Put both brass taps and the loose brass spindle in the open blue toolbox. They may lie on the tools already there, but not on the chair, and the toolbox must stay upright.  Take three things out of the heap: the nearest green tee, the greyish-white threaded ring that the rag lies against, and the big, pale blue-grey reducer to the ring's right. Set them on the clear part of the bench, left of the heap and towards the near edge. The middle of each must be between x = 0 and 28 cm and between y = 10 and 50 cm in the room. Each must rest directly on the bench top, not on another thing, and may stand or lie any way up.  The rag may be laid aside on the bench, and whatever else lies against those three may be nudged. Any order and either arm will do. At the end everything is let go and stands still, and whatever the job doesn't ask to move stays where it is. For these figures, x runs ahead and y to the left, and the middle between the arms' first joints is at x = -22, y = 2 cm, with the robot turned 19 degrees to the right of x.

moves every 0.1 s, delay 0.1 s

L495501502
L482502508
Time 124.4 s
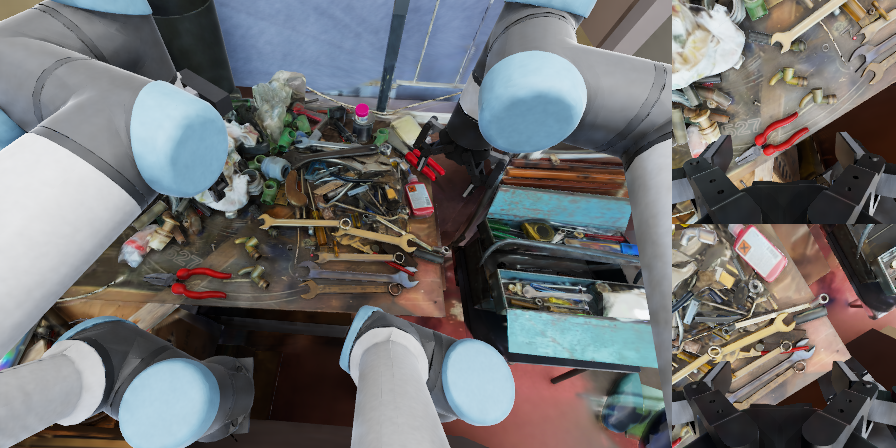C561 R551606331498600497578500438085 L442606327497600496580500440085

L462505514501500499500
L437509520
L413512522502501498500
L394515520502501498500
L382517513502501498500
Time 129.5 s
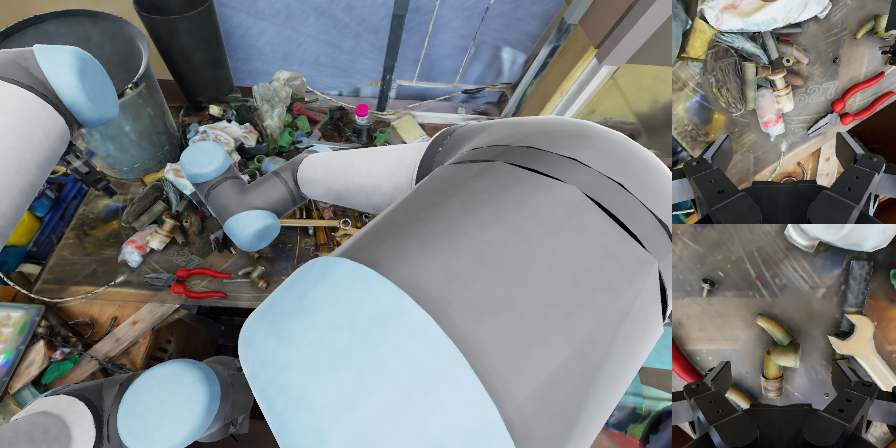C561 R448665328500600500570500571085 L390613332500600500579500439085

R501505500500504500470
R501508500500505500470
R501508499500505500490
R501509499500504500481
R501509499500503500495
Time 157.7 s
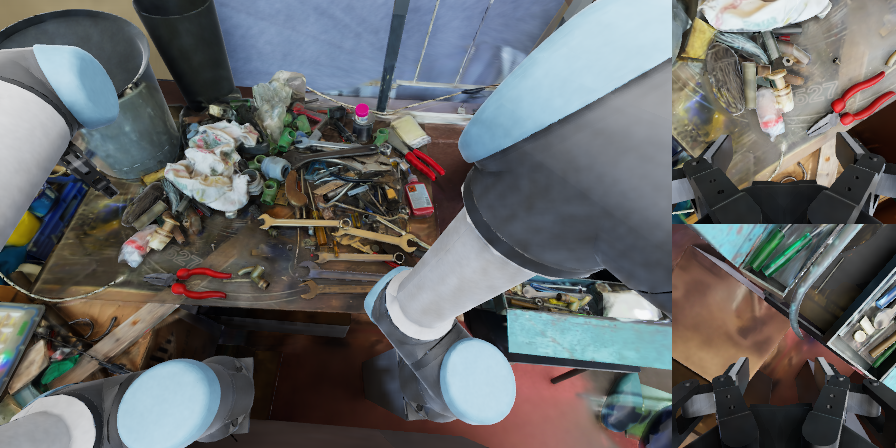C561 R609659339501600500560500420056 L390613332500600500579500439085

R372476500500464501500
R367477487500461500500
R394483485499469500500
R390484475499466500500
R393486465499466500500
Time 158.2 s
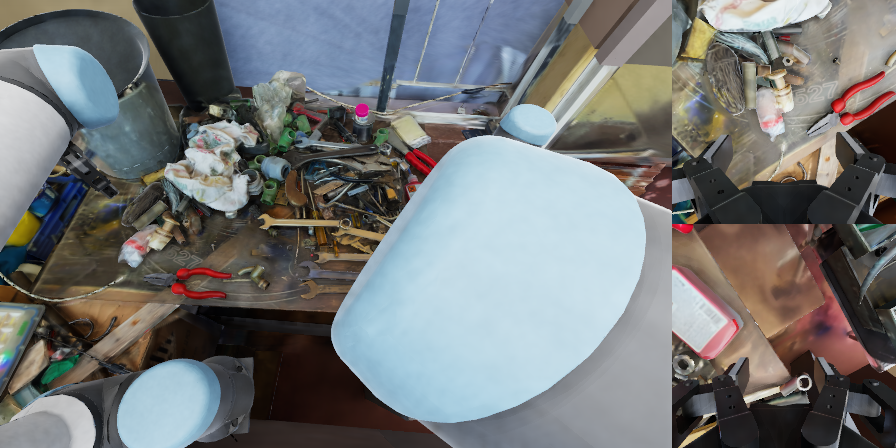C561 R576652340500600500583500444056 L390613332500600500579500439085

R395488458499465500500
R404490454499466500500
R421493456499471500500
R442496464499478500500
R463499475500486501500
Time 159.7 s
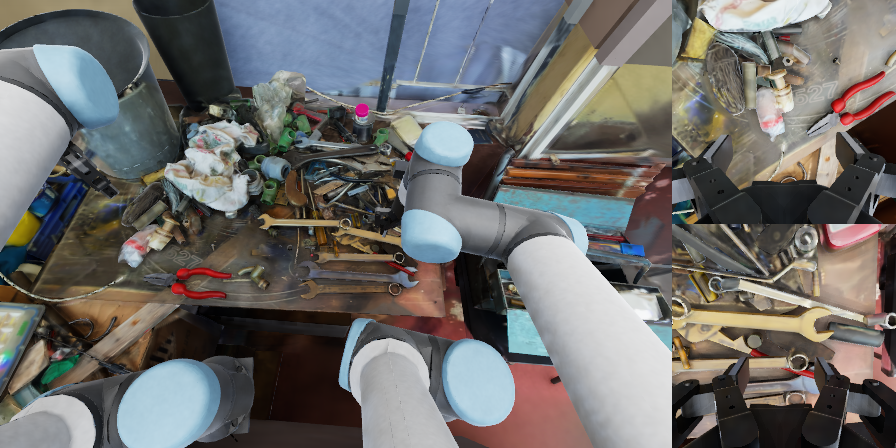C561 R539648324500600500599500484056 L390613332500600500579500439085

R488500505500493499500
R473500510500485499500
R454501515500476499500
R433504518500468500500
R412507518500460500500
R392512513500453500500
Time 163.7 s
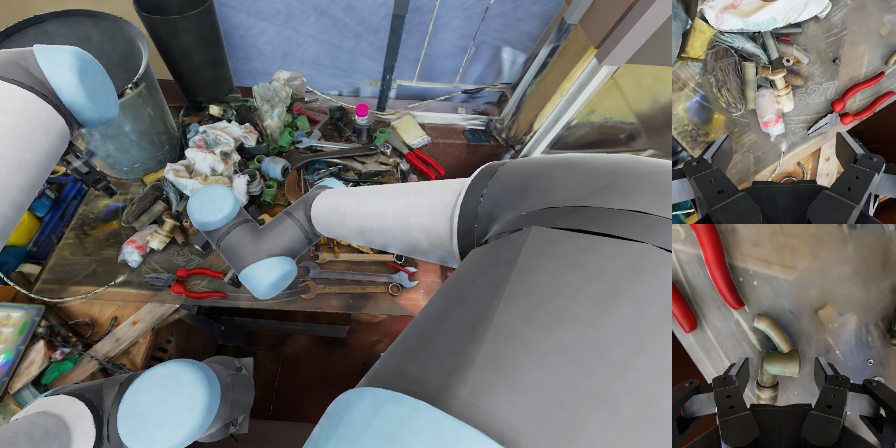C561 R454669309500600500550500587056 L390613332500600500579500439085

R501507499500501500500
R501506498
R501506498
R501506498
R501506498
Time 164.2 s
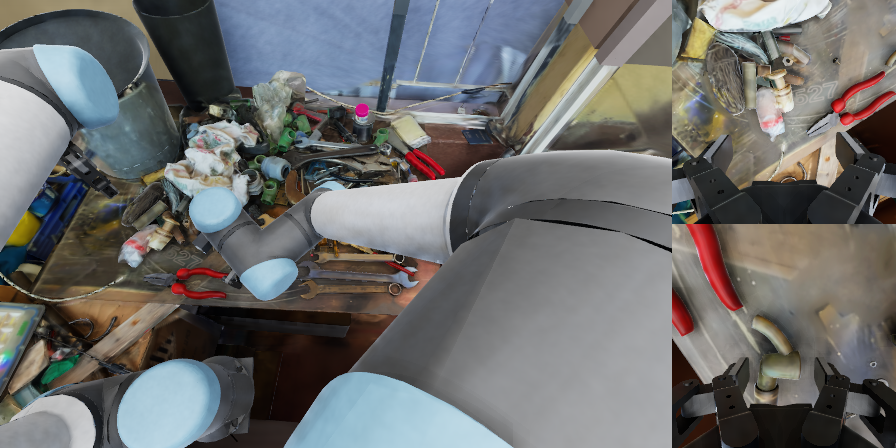C561 R454670309500600500550500587056 L390613332500600500579500439085

R501506498
R501506499
R501506499
R501505499
R501505498
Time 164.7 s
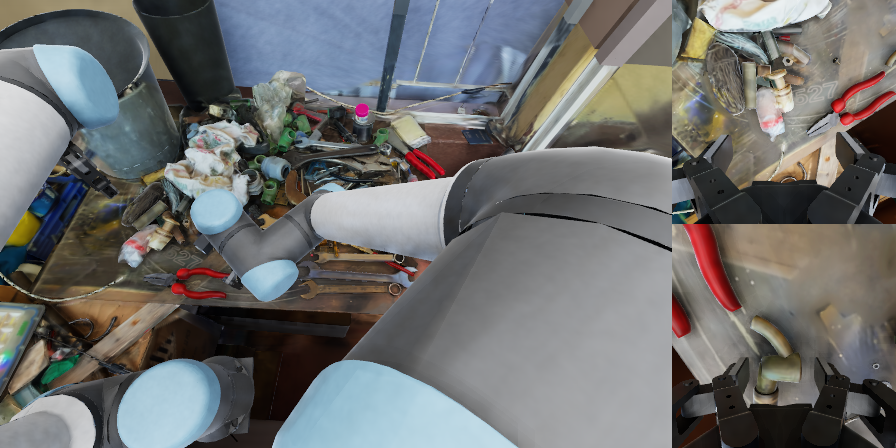C561 R454672309500600500550500586056 L390613332500600500579500439085

R501504498
R501503498
R501503498
R501502498
R501502499
hold
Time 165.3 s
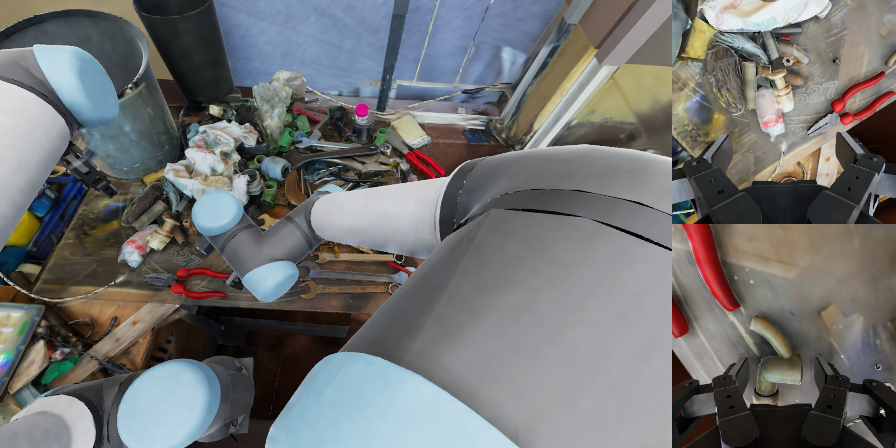C561 R454673309500600500550500586056 L390613332500600500579500439085

hold
R500500500500501500460
R499499500500501500460
R499499500500501500460
hold
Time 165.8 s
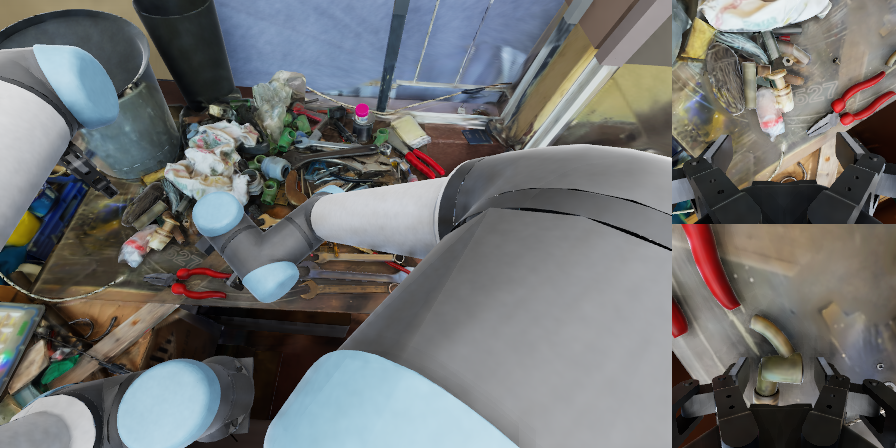C561 R454673309500600500551500586045 L390613332500600500579500439085

R499498500500500500460
R500498500500500500463
R500492500500500500463
R500486501500500500463
R499480501
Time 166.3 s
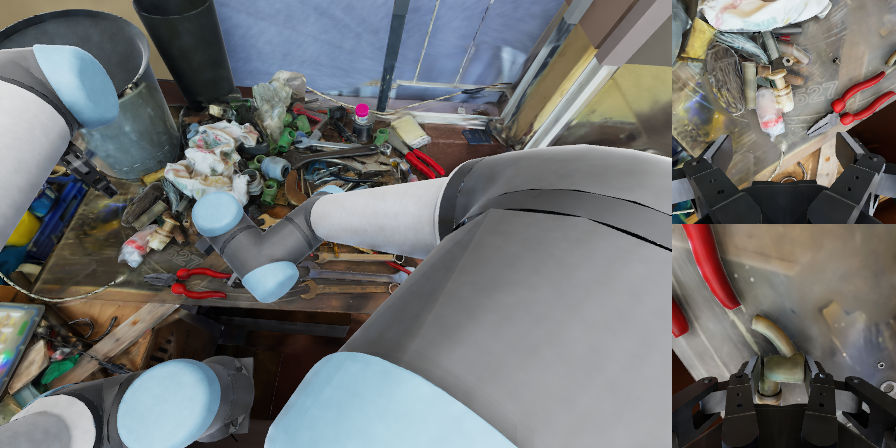C561 R454673308501600500551500586037 L390613332500600500579500439085

R499477501
R499474501
R499473501
R499475501
R499481501
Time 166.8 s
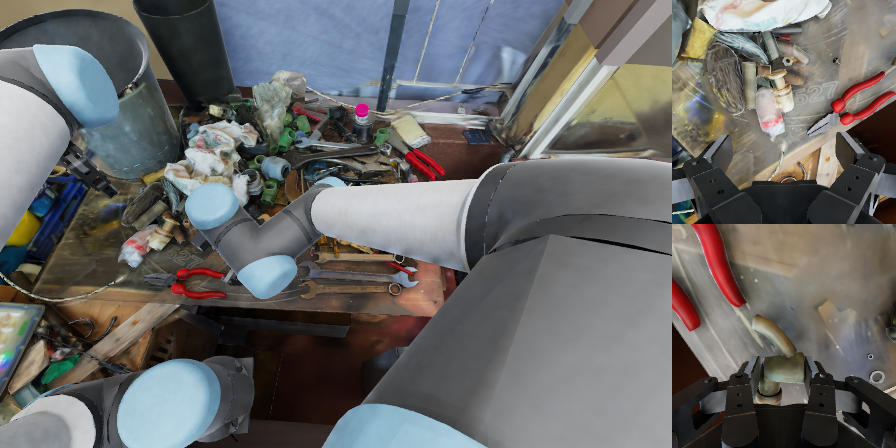C561 R454667308501600499551500586037 L390613332500600500579500439085

R499487501
R499492501
R499495501
R499496501
R500498501
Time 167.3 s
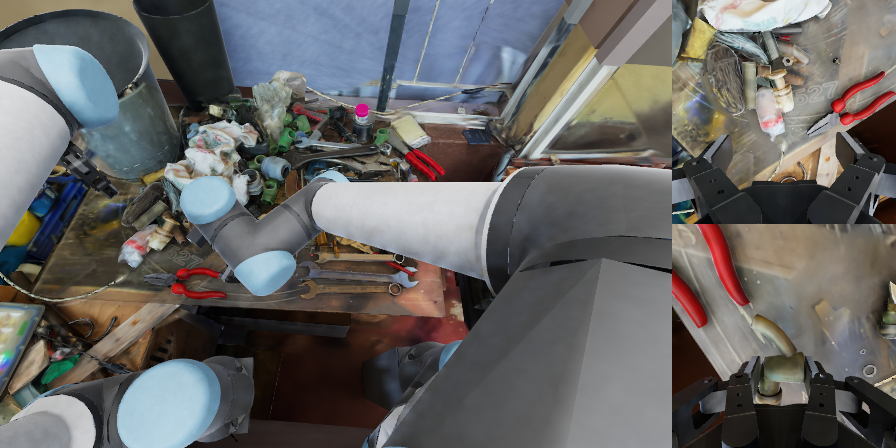C561 R454663309501600499551500586037 L390613332500600500579500439085

hold
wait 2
R505500504500501500490
R517496513500507500490
R537490527500514500490
R561483540500524500490
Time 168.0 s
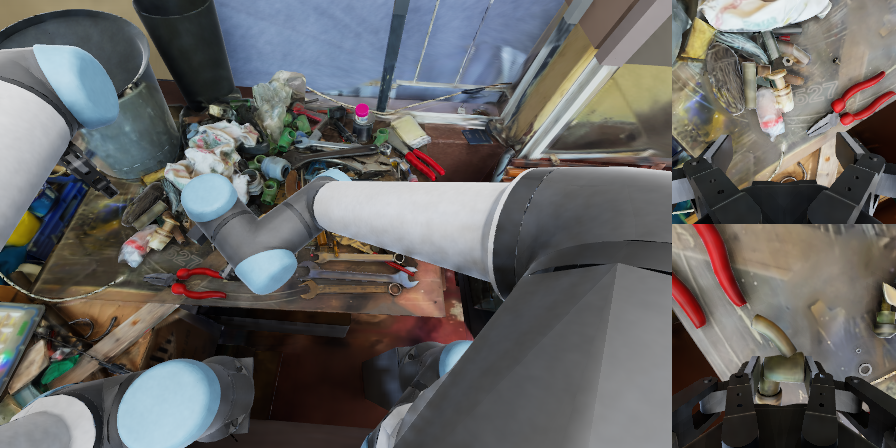C561 R456662311500600500553500585037 L390613332500600500579500439085

R587477550500534500490
R609474553500542500490
R591479540500535500490
R603479535499539500490
R611480527499543500490
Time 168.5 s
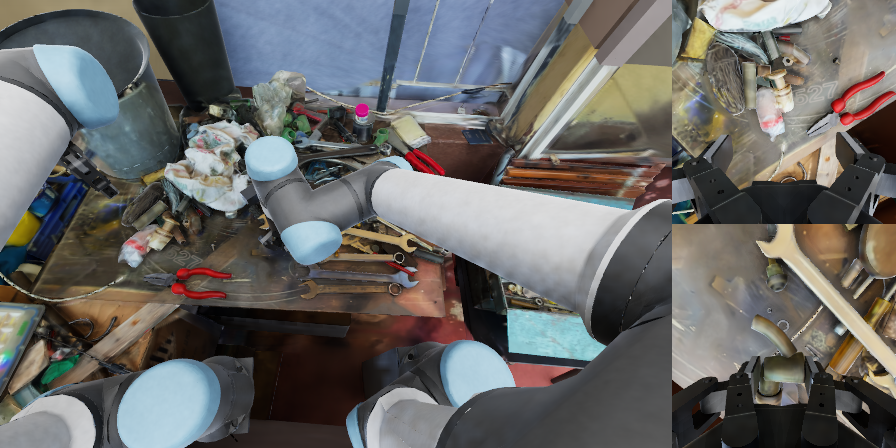C561 R482655325500600501579500561037 L390613332500600500579500439085

R624481519499549500490
R599486511499540500490
R600489502500542500490
R596492494500542500490
R595494487500543500490
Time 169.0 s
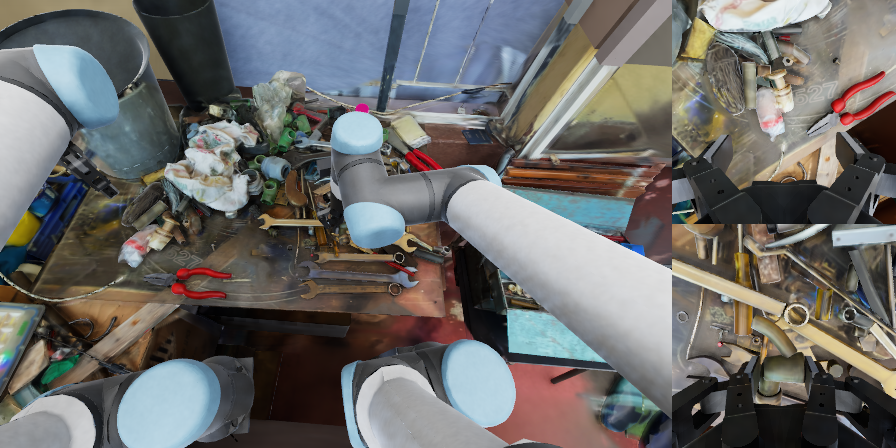C561 R511650330500600500597500525037 L390613332500600500579500439085

R588496483499542500490
R574498481499536500490
R554500483499528500490
R535501487499518500490
R520502491499511500490
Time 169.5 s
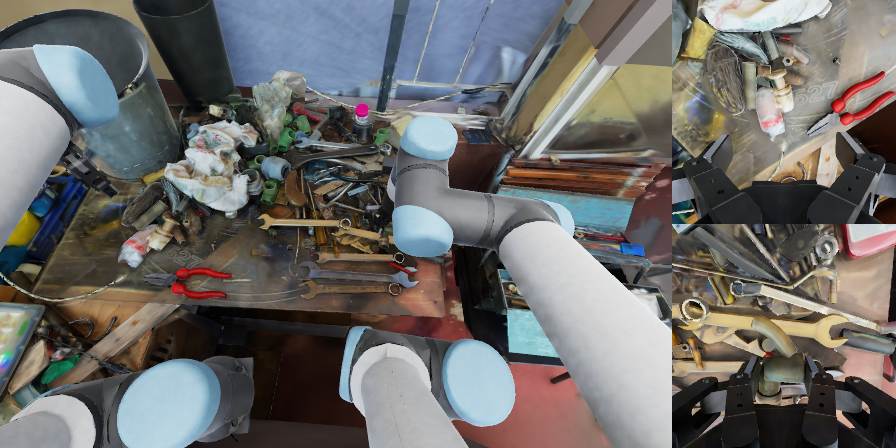C561 R536648326500600500599500486037 L390613332500600500579500439085

R510502495499506500490
R504502497
R502502498
R501502498
R500502498
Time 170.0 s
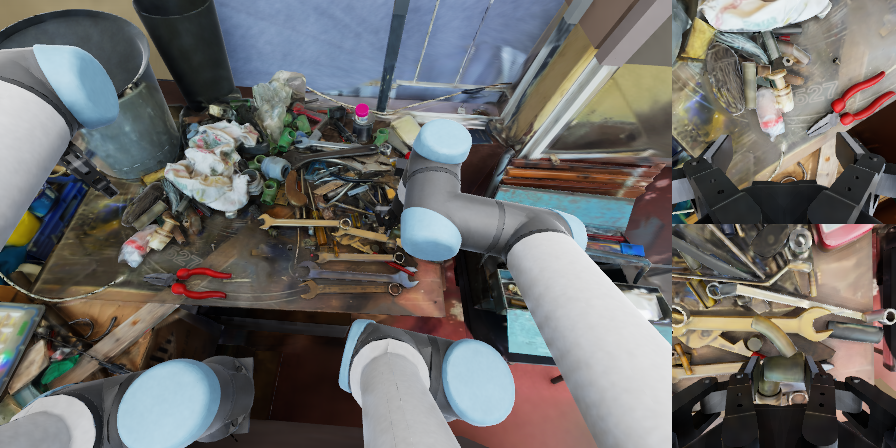C561 R539648325500600500598500479037 L390613332500600500579500439085

R500501498
hold
hold
R503501502500501500490
R513503507501505500490
R528507515501512500490
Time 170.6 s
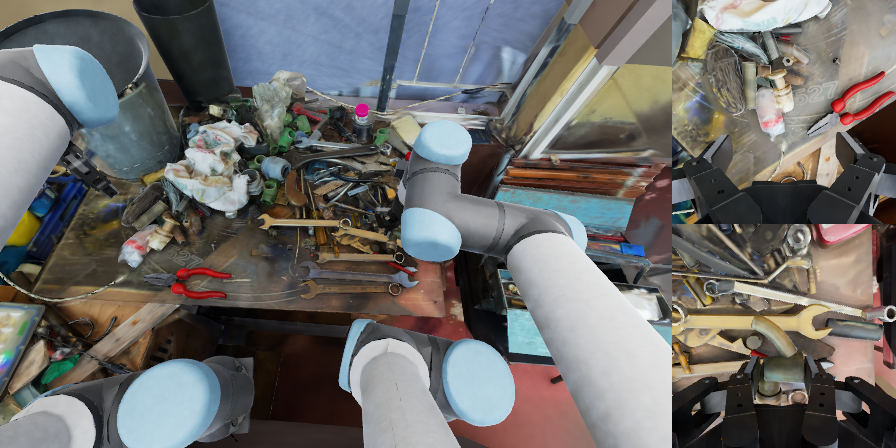C561 R540648324500600499598500478037 L390613332500600500579500439085

R547513522501520500490
R567519527500528500490
R588525528500535500490
R607530525500542500490
R624535517500547500490
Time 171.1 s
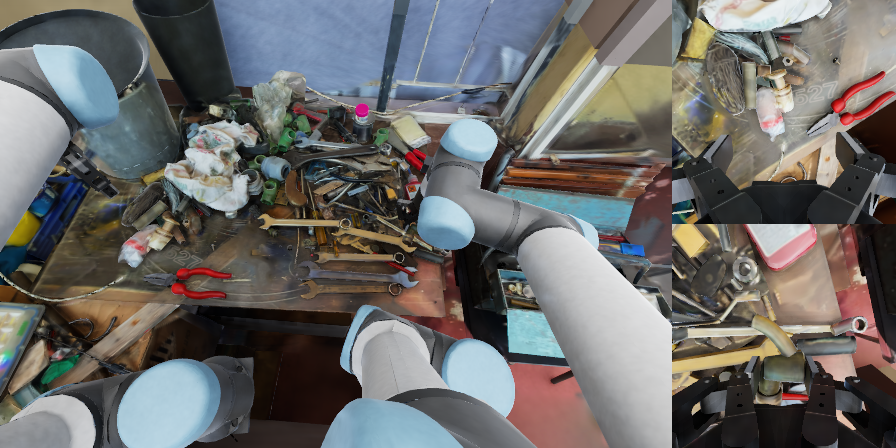C561 R555653330500600499590500457037 L390613332500600500579500439085

R600528511501537500490
R609531500501540500490
R615534487501542500490
R626539474501547500490
R601531475501538500490
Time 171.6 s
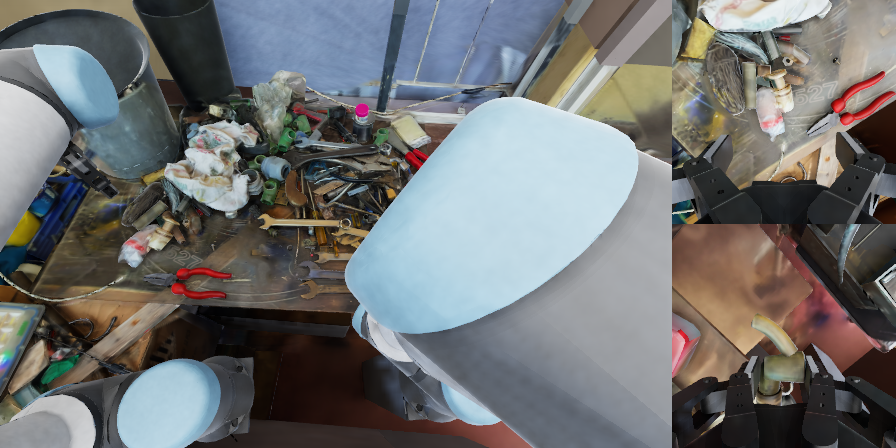C561 R588662332500600499564500423037 L390613332500600500579500439085

R603534464500539500490
R600535453500540500490
R600538443500541500490
R595538436500541500490
R583535435500537499490
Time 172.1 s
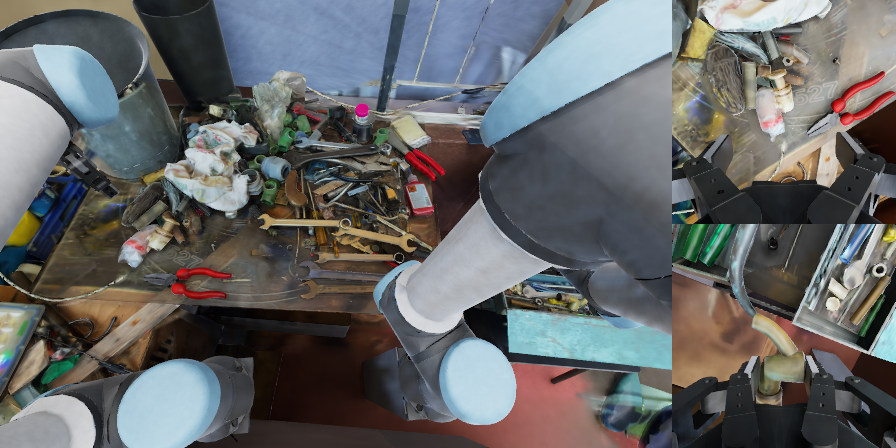C561 R619673320499600499526500403037 L390613332500600500579500439085

R567530442500531499490
R548523455500523499490
R531515470500515499490
R519509483501509500490
R511504491501504500490
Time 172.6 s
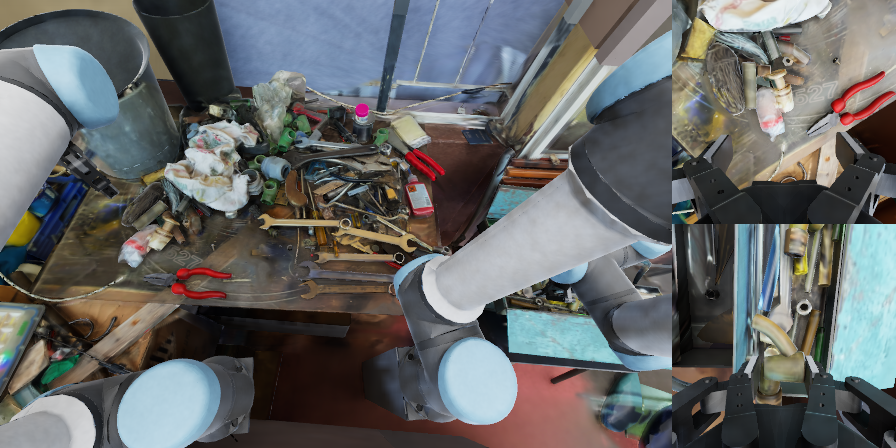C561 R638682303500600499495499400037 L390613332500600500579500439085

R506502496
R504501499
R503500501
R502500501
R502500501
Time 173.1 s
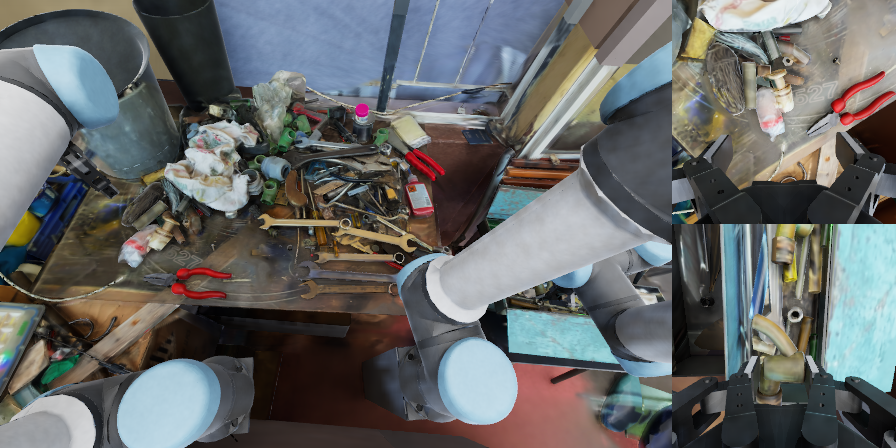C561 R639682302500600500493500400037 L390613332500600500579500439085

hold
hold
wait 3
R499506500
R499512500
R499517501
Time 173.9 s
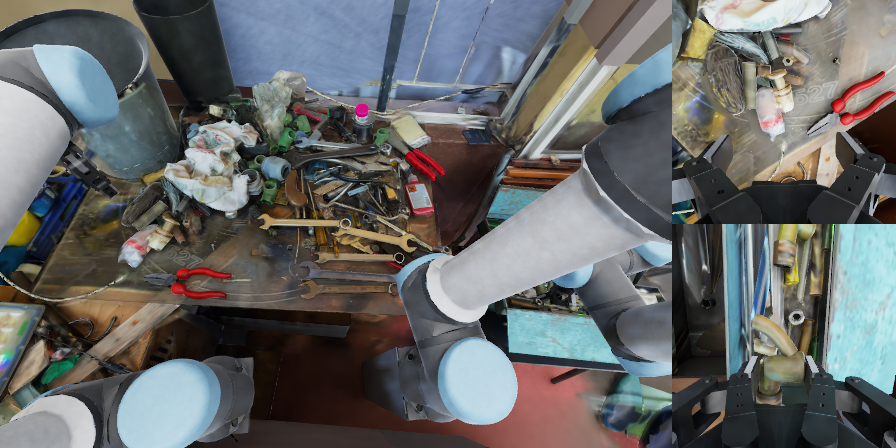C561 R640683302500600500493500400037 L390613332500600500579500439085

R499521501
R498518500
R498519500
R498520500
R498520500
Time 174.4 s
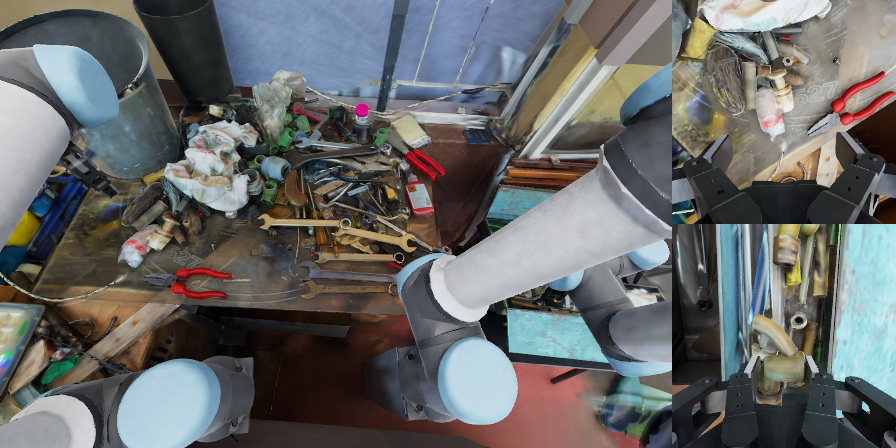C561 R640688302500600500493500400037 L390613332500600500579500439085

R498519500
R498518500
R498515500
R498512500
R498508500
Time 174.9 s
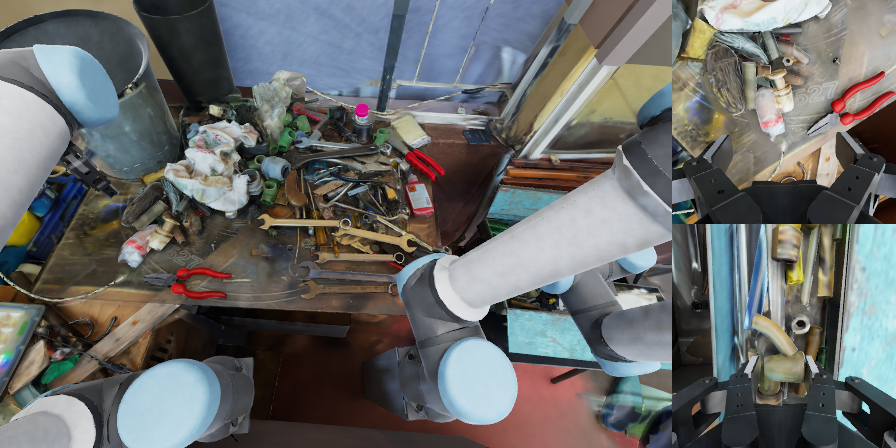C561 R640693302500600500493500400037 L390613332500600500579500439085

R498505500
R497503500499500500514
R497502500499500500513
R498500500499500500513
R498499499500500500513
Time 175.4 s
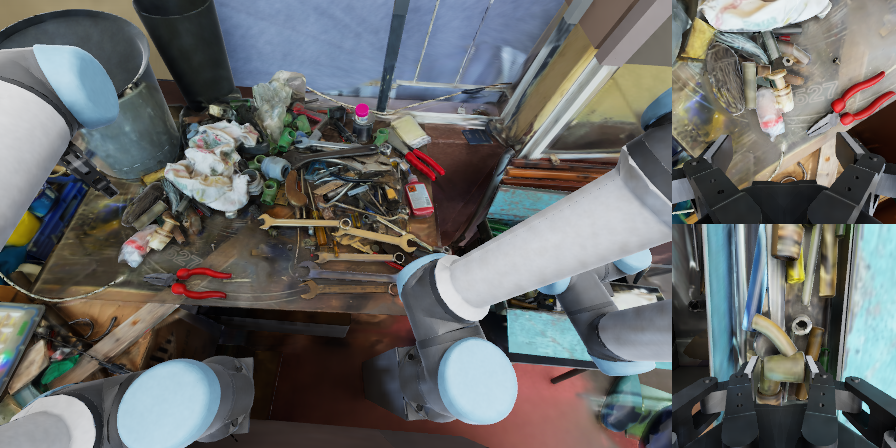C561 R639695303500600500493500400037 L390613332500600500579500439085

R499492499500500500513
R500486499
R500480500
R501477500
R502475500
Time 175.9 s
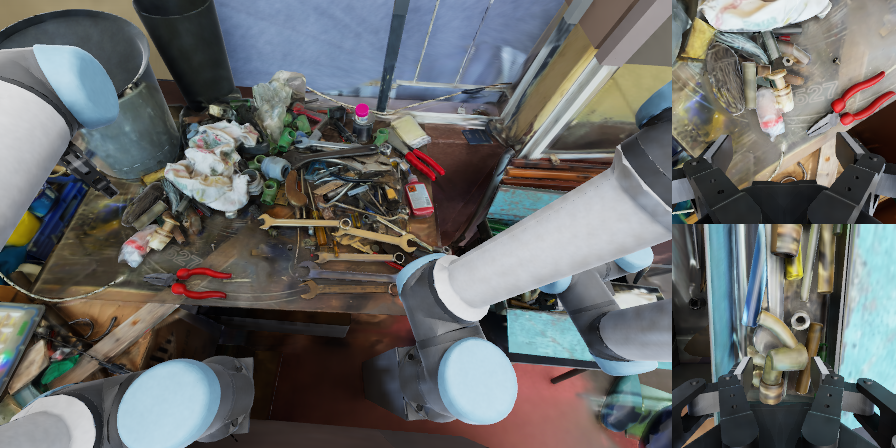C561 R639692302500600500493500400050 L390613332500600500579500439085

R502474500
R502473500
R502478500
R502484500
R503489500
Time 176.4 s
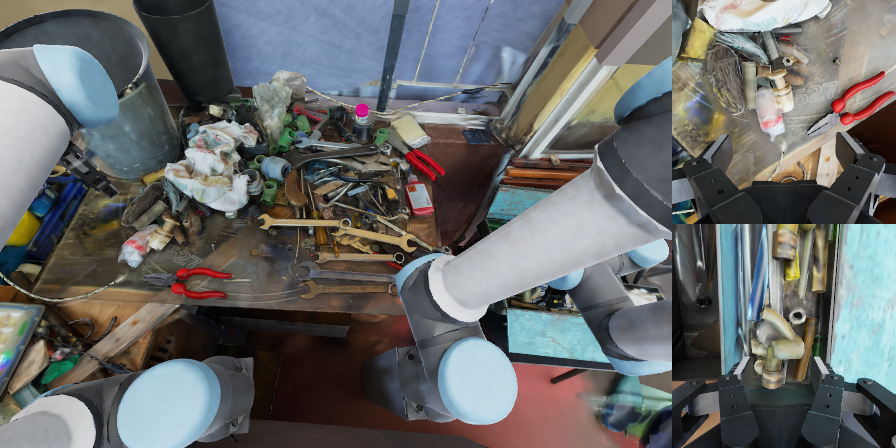C561 R638685302499600500493500400050 L390613332500600500579500439085

R503493500
R503495500
R503496500
R502497500
R502498500
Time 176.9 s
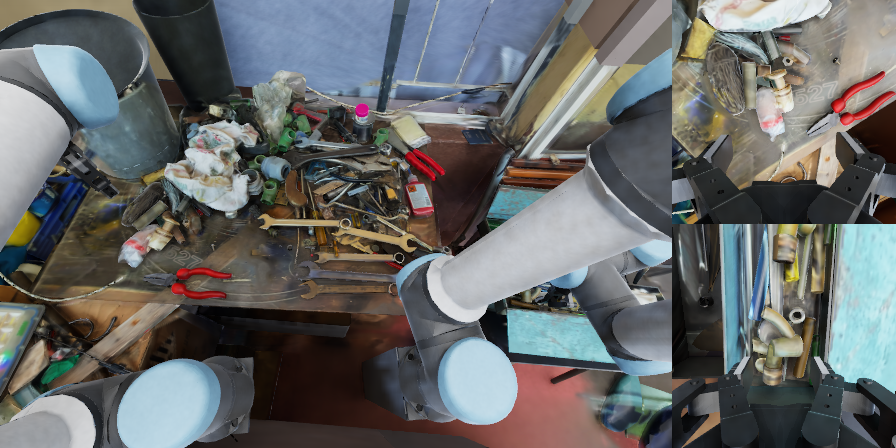C561 R639684302500600500493500400050 L390613332500600500579500439085

hold
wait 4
R497500503
R489495512500496500500
R477489525500491500500
R461480541500484500500
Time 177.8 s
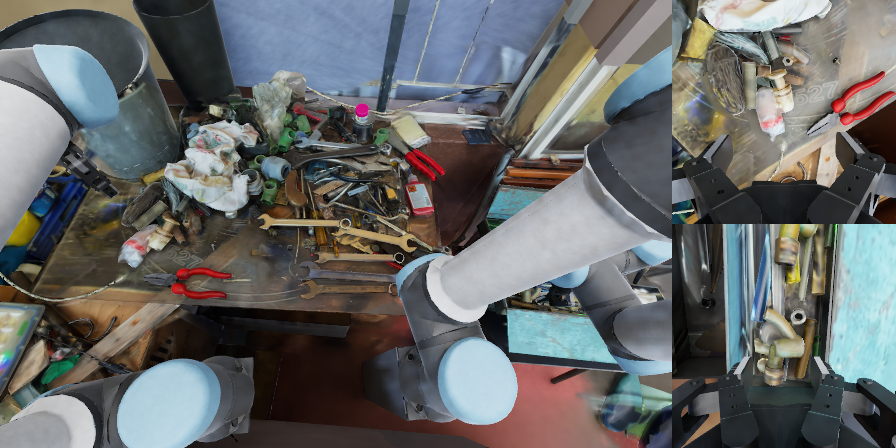C561 R639683303500600500494500400050 L390613332500600500579500439085

R442472554500477500500
R422465563500471500500
R402459567500466500500
R418467551500472501500
R405465548500469501500
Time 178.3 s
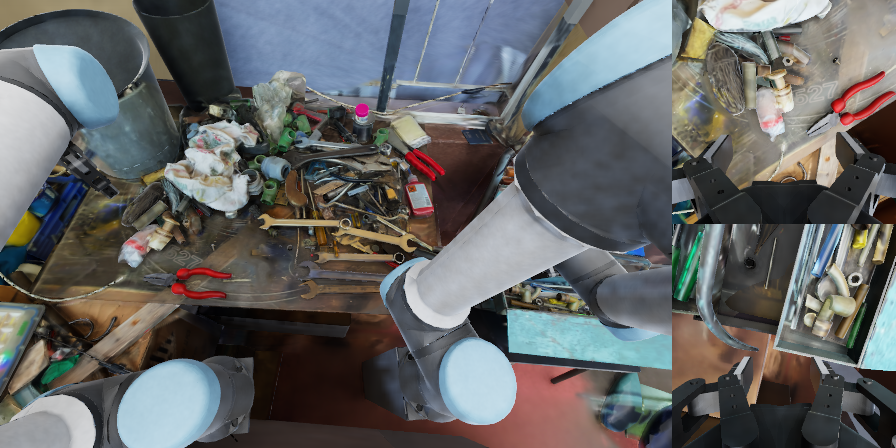C561 R622674319500600500518500402050 L390613332500600500579500439085

R393463541499466501500
R375459535499462500500
R397467524499469500500
R390466514500467500500
R387467503500466500500
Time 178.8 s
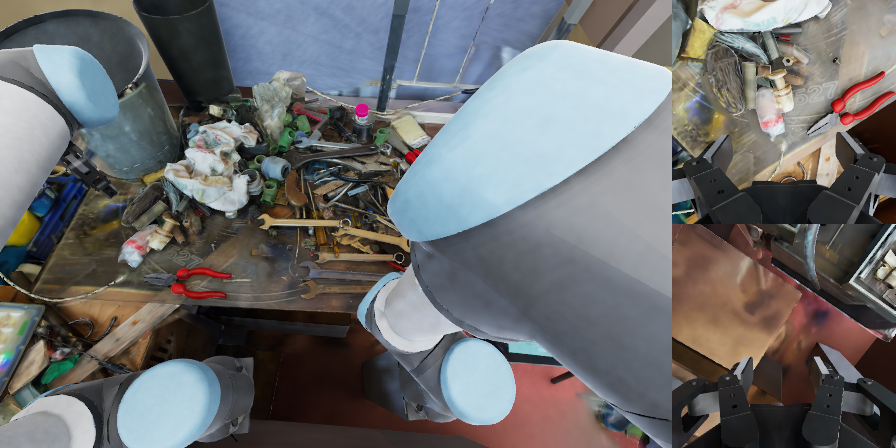C561 R588662333500600500553500415050 L390613332500600500579500439085

R380466492500464500500
R379466482500463500500
R387469473499465500500
R402473468499469500500
R421479468499474500500
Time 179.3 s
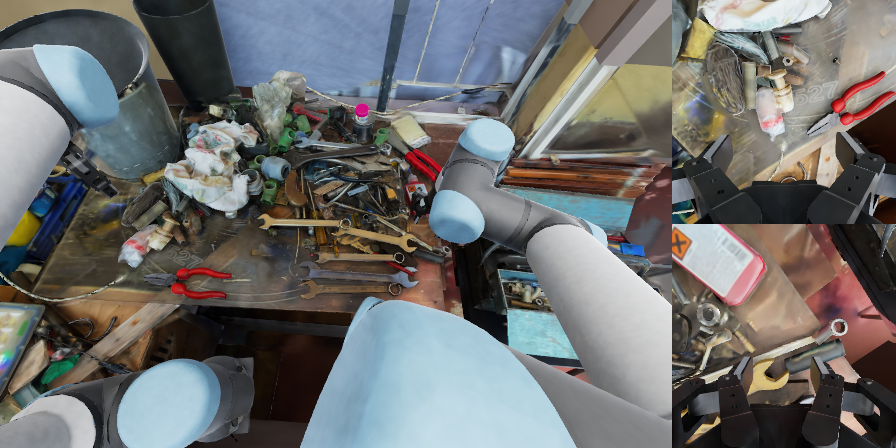C561 R557653331500600500577500437050 L390613332500600500579500439085

R443485473499481500500
R464491481500487500500
R479496488500492500500
R489499493500496500500
R495500496
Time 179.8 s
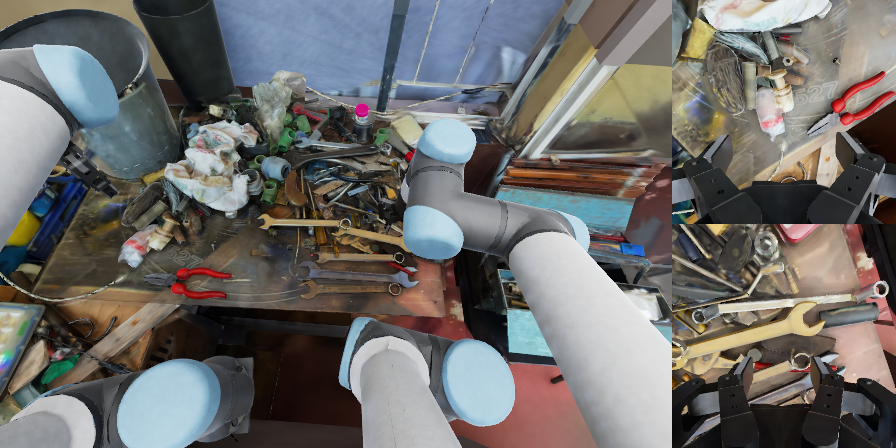C561 R540648325500600500588500453050 L390613332500600500579500439085

R497501497
R498501497
R499502498
R499501498
hold
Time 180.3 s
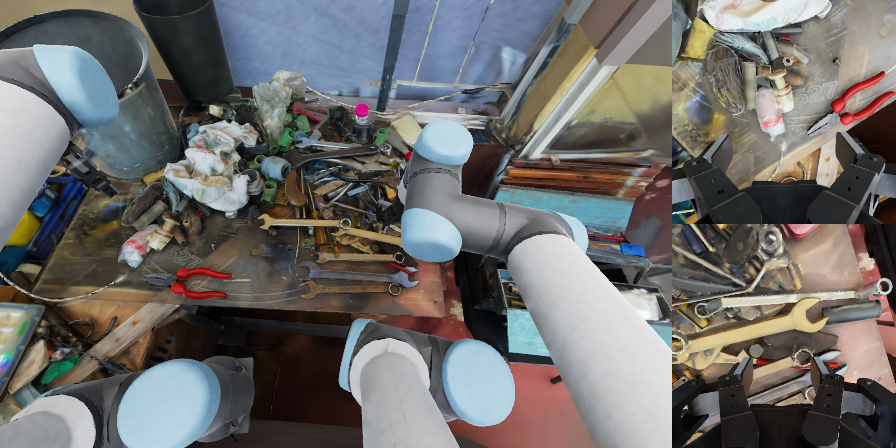C561 R539648324500600500589500453050 L390613332500600500579500439085

hold
R497500503500499500500
R488499510500494500500
R472499520500487500500
R452499532500480500500
R429502541500472500500
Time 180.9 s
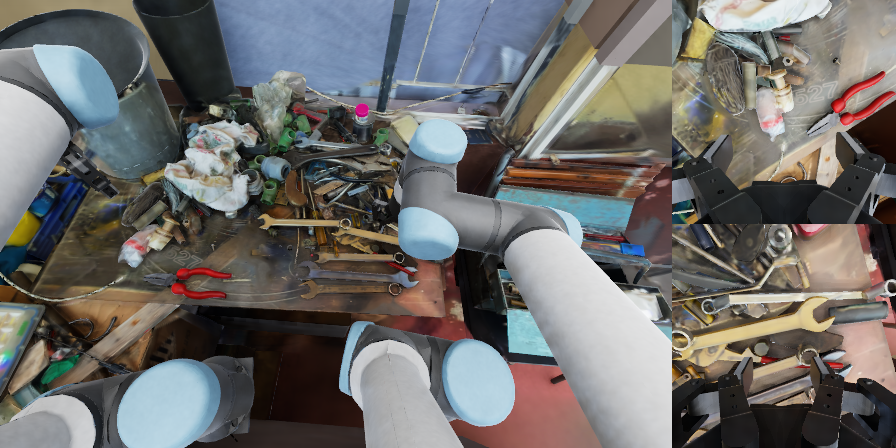C561 R535648326500600500591500459050 L390613332500600500579500439085

R405508545500466500500
R382516542500461500500
R402515531501469500500
R389522523501467500500
R379528511501467500500
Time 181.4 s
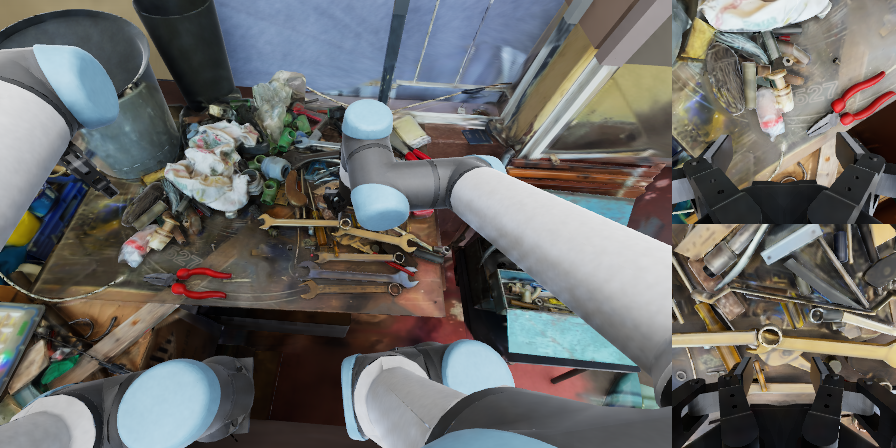C561 R510651337500600499599500489050 L390613332500600500579500439085

R403524506500474500500
R395530497500473500500
R396533489500474500500
R401533484500475500500
R418529484501479500500
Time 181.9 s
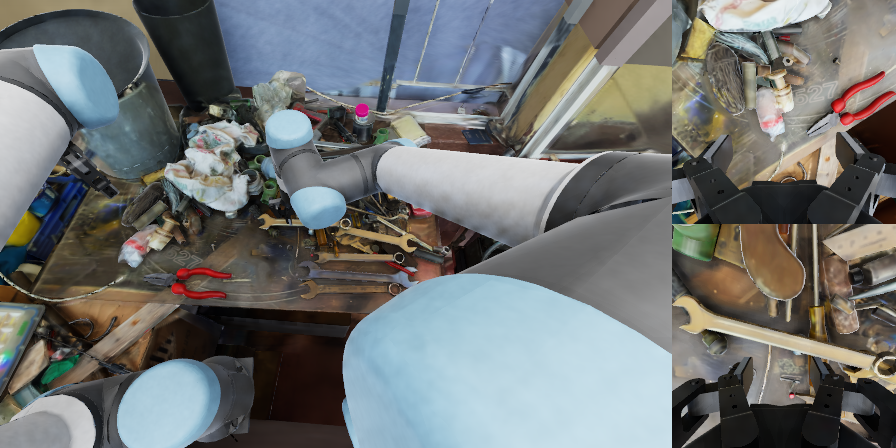C561 R479659338500600499598500519050 L390613332500600500579500439085

R443521488501486500500
R465513492501491500500
R482507497500496500500
R491503500
R496502502
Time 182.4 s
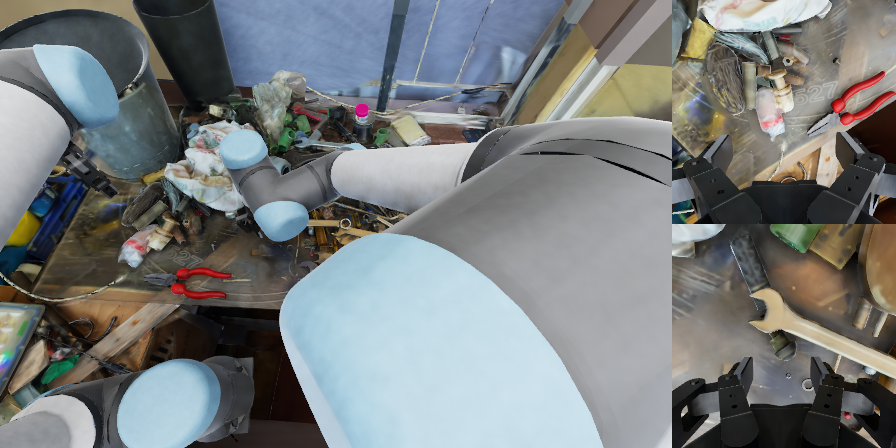C561 R462665334500600500594500533050 L390613332500600500579500439085

R498501502
R498501502
hold
hold
hold
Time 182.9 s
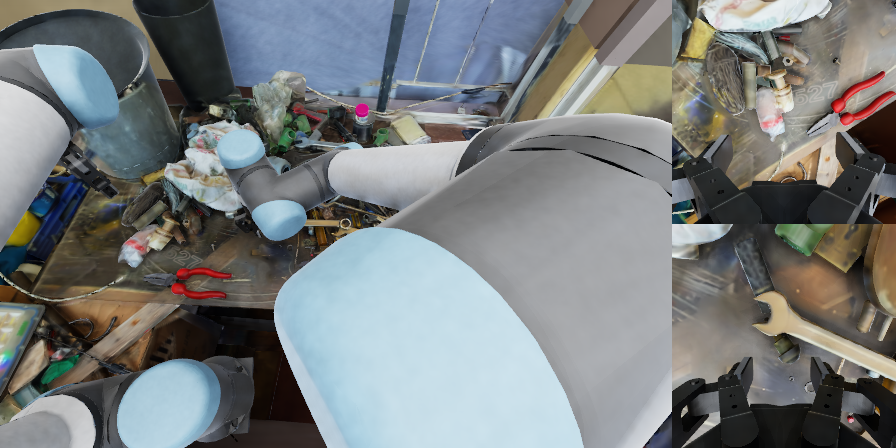C561 R461665335500600500594500533050 L390613332500600500579500439085

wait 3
R501503499
R501506499
R501508499
R501510499
R500510499
R500510499
R500509499
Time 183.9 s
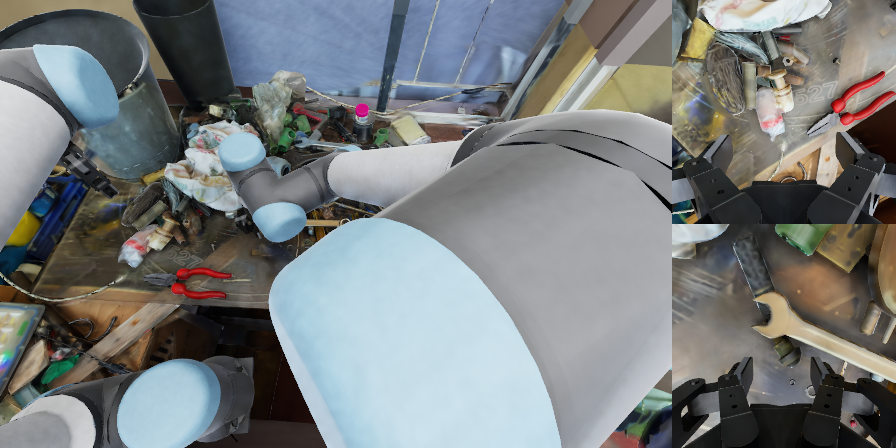C561 R461667335500600500594500533050 L390613332500600500579500439085

R500509499
R501508499
R501508499
R501507499
R500507499
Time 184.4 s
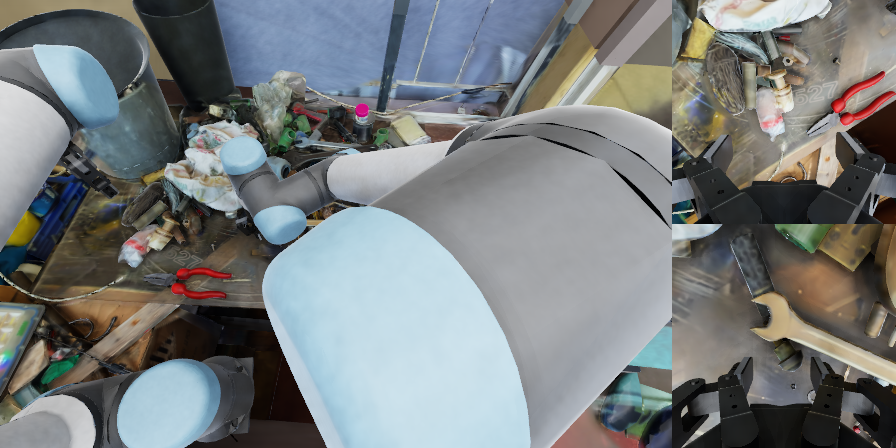C561 R461669335500600500594500533050 L390613332500600500579500439085

R500506499
R500506499
R500505499
R501505499
R501505499
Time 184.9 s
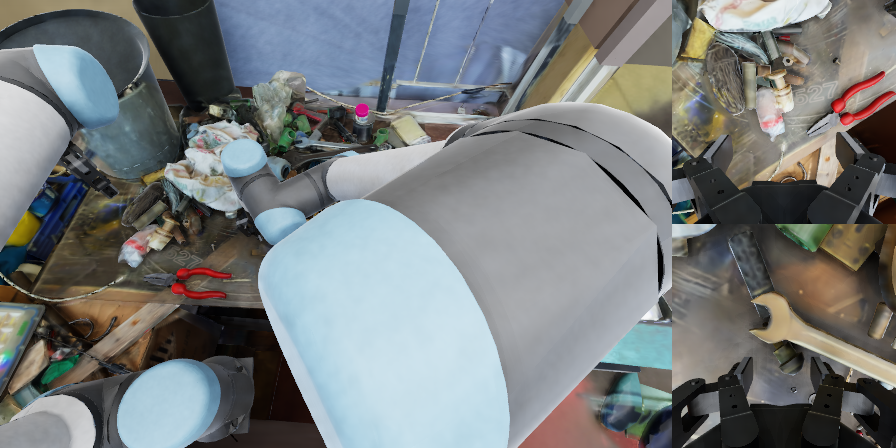C561 R461671335500600500594500533050 L390613332500600500579500439085

R501505499
R501506499
R500506499
R500506499
R500505499
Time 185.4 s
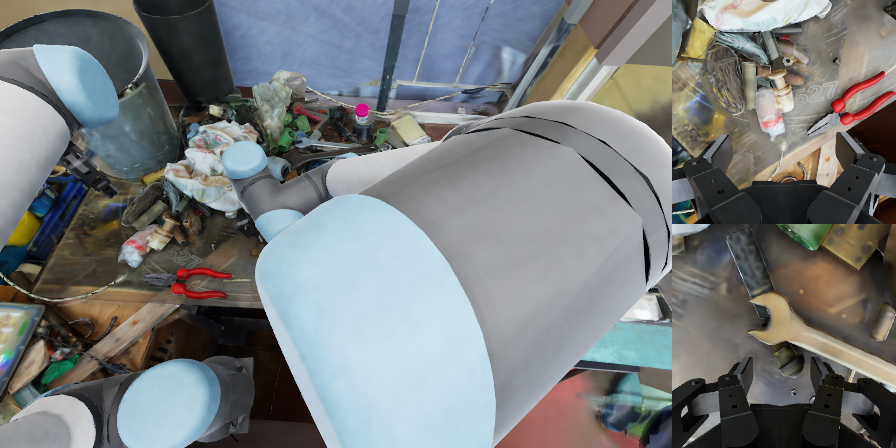C561 R461672335500600500594500533050 L390613332500600500579500439085

R501503499
R501502499
R501502499
hold
hold
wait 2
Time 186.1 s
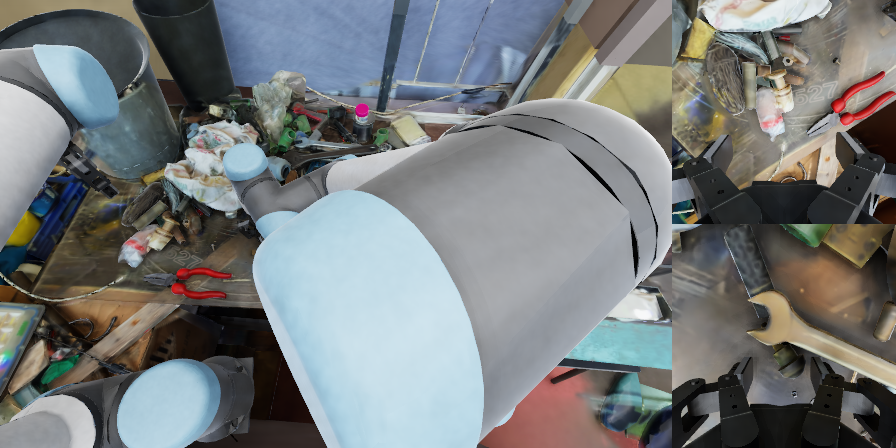C561 R461673335500600499594500533050 L390613332500600500579500439085

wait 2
R500499500500500500460
R500499500500500500460
R500498500500500500460
hold
R500498500501500500461
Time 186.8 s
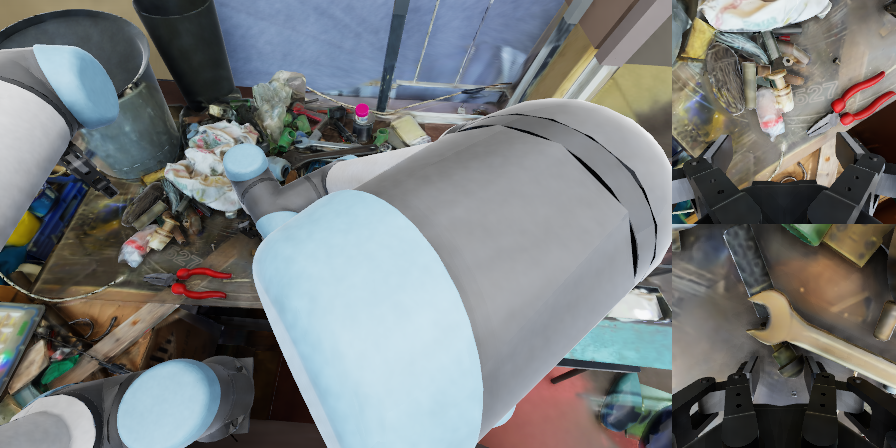C561 R461673335500600499594500533025 L390613332500600500579500439085

R500498500501500500475
R501497495501500500475
R503496490501500500476
R504496487
R505493485
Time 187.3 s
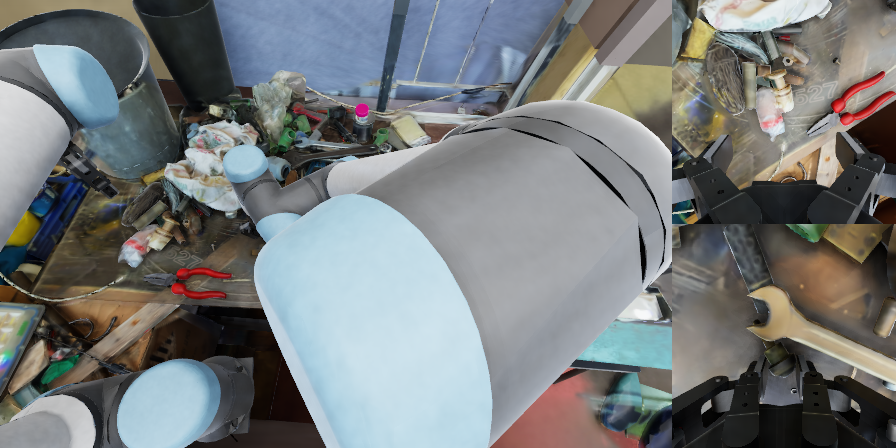C561 R461673334500600500594500533024 L390613332500600500579500439085

R506491483
R505491485
R504487488
R503483491
R502479494
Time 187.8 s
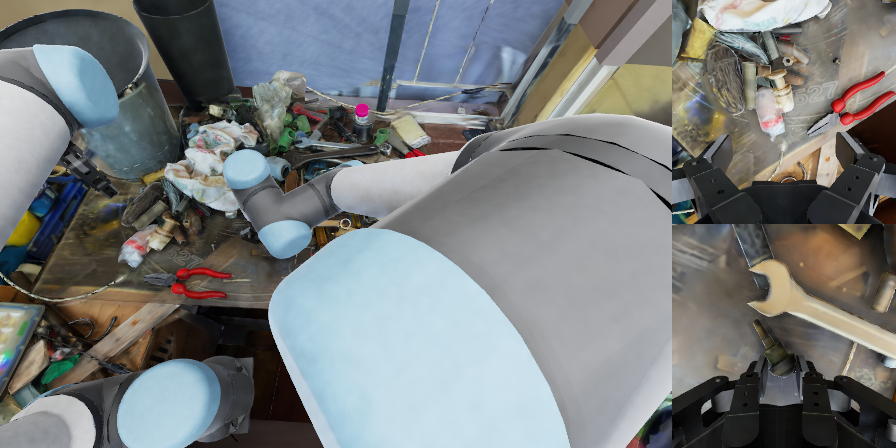C561 R463671329500600500594500533024 L390613332500600500579500439085

R502477495
R502475495
R501478497
R500483498
R500489499
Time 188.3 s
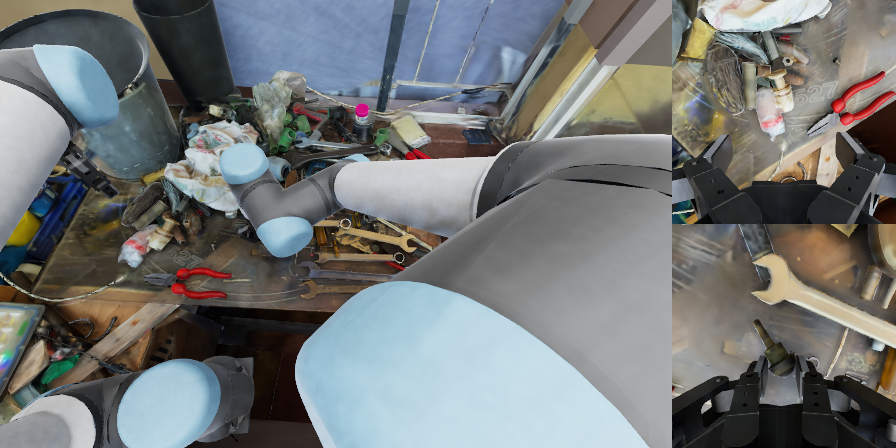C561 R464664328500600500594500533024 L390613332500600500579500439085

R499493500
R499496500
R499497501
R499497501
R499498501
hold
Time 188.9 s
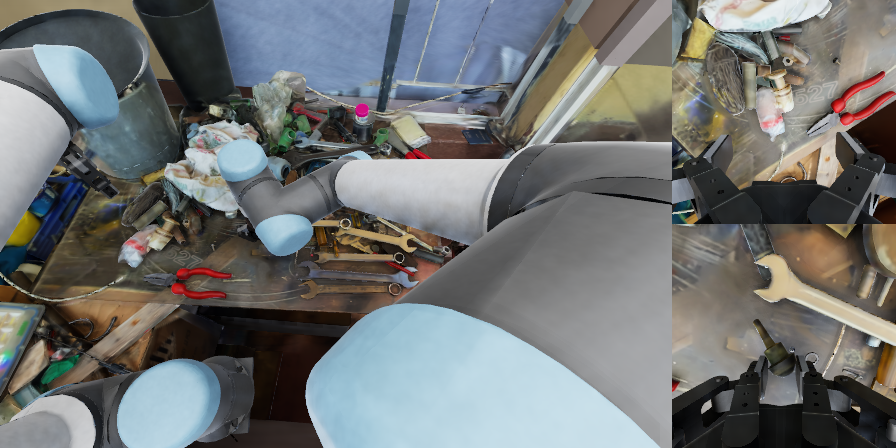C561 R464662327500600500594500533024 L390613332500600500579500439085

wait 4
R507498502499501500490
R523493509499506500490
R548485517499513500490
R578477524500521500490
R605471525500528500490
